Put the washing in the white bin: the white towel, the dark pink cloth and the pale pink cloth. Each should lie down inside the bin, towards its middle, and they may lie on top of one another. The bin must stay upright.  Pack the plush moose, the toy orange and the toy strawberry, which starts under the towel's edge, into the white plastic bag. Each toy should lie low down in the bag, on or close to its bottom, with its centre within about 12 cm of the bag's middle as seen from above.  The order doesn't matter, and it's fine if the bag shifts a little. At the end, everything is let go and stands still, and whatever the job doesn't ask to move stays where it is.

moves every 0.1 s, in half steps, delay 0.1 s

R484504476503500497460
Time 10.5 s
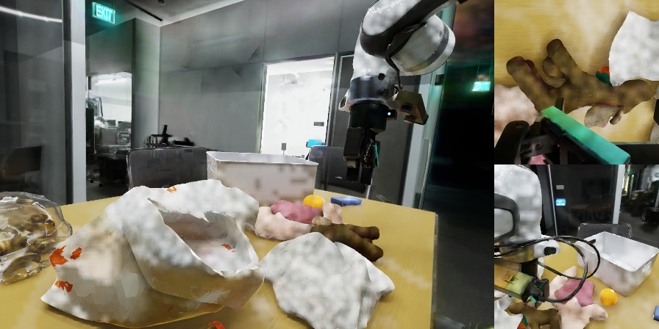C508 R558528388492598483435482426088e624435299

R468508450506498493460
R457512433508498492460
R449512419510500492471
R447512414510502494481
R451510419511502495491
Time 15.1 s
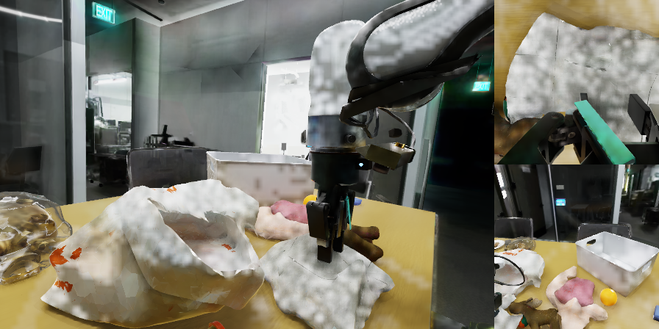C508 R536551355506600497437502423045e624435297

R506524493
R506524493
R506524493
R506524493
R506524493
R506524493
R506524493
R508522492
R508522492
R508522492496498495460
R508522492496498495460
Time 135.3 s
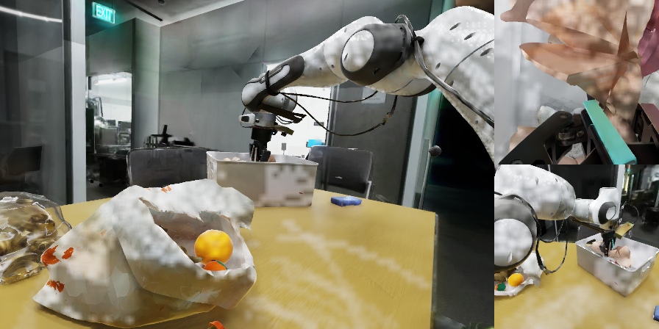C508 R509541500494599512540514409033e567465384

R503496497
R501496497
R502496499
hold
hold
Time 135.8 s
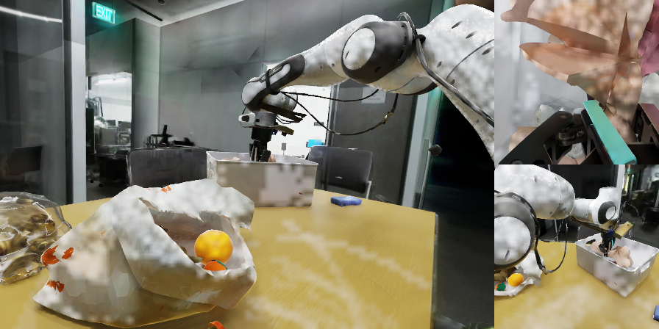C508 R509541499494599512540514410033e567464384

hold
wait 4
R501498502500500500526
R501498502500500500526
R501498502500500500526
R501498502500500500517
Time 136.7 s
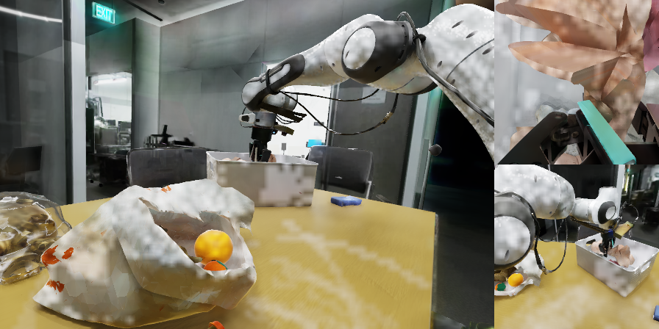C508 R509541499494599512541513410045e567464384

R502496504502500499508
R502496504
R502496504
R502496504
R502496504
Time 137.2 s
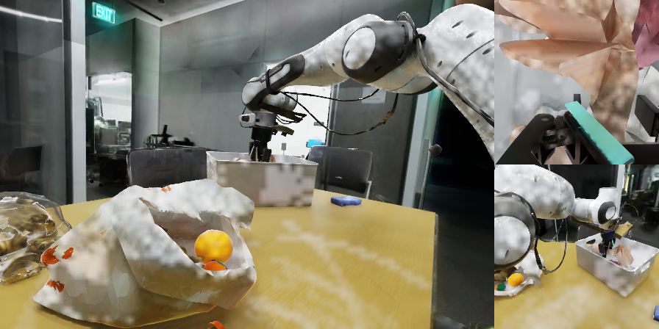C508 R509541499494599512541513410058e567464384

R502498504
hold
hold
R501458497
R501414491
R496374484
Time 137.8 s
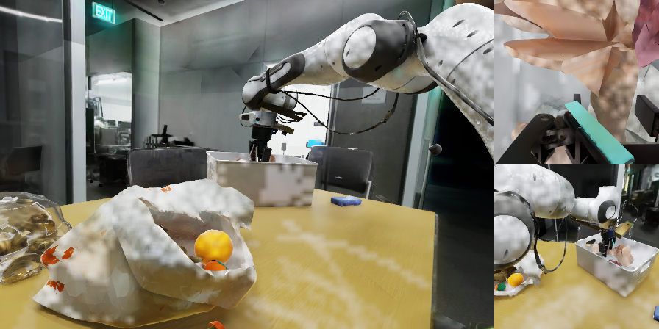C508 R509540499493599512541514410058e567463384

R493352477500502500500
R484348476503504503500
R477354477507508506500
R471364477508512510500
R466368475508514510500
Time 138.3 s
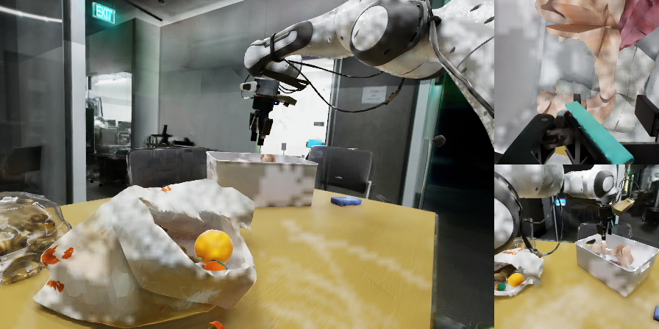C508 R506511496491598517540520410058e568457379

R474412480505512507500
R483454485502508504500
R493490494498506501500
R497508499496506500500
R500512500496506500500
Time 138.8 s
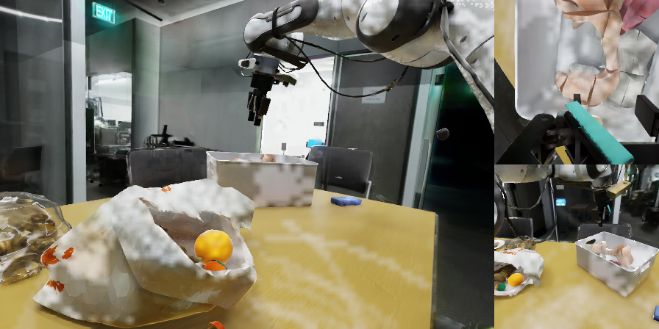C508 R503496494488597522537525411058e568453375

R498510501496506500500
R497508503
R497504503
R495500504
R497498503
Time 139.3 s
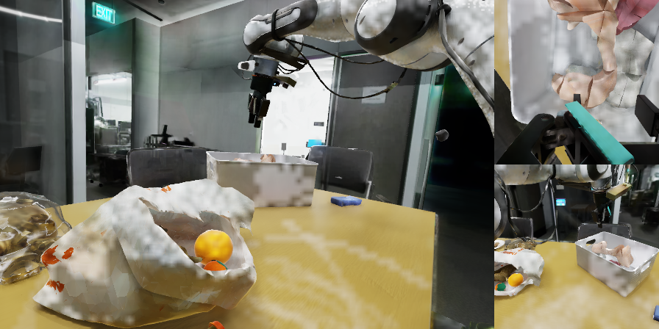C508 R503498493489597521534523409058e568454376

R496496502
hold
hold
hold
hold
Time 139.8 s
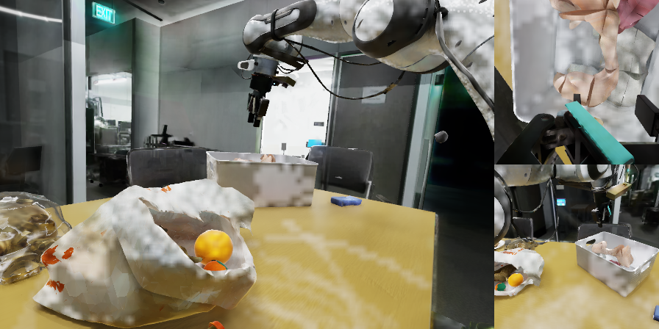C508 R502497494488597521534524409058e567455376

hold
hold
hold
hold
hold
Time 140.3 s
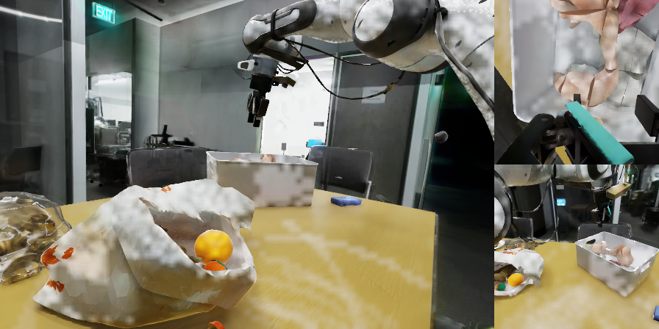C508 R502497494488597521534524409058e567455376

hold
hold
hold
hold
hold
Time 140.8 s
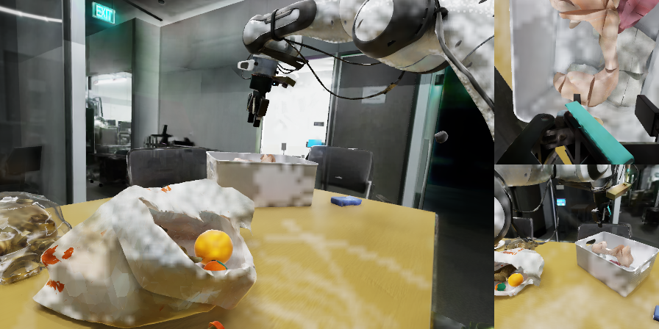C508 R502497494488597521534524409058e567455376

hold
hold
hold
hold
hold
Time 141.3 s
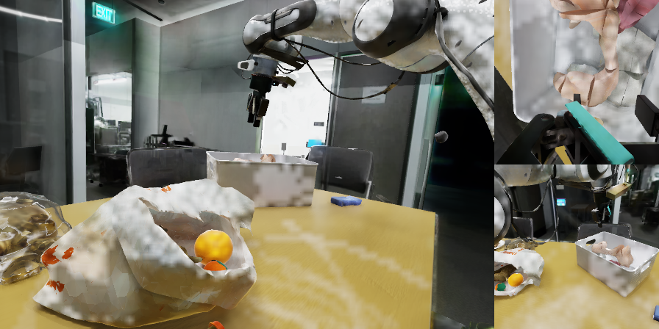C508 R502497494488597521534524409058e567455376

done
